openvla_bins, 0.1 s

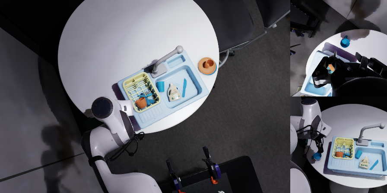R -133 82 1009, 0 14 99, -81 -58 8, 79. Camera 1145, 0 -17 -99

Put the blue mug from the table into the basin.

126 129 129 127 128 129 228
